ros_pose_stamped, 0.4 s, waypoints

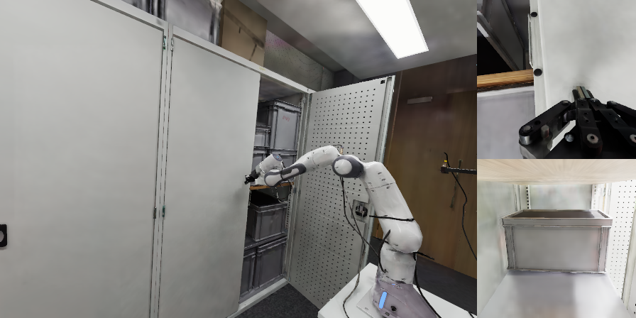R 838 177 580, 76 7 -65, 1 99 13, 0. Camera -156 972 854, 81 -58 -8, -57 -82 9
pose: {position: {x: 0.8376, y: 0.1773, z: 0.5800}, orientation: {x: 0.033, y: 0.908, z: 0.057, w: 0.415}}
gripper: {position: 0.0002}

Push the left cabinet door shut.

pose: {position: {x: 0.8085, y: 0.1649, z: 0.5802}, orientation: {x: 0.032, y: 0.906, z: 0.056, w: 0.417}}
gripper: {position: 0.0000}
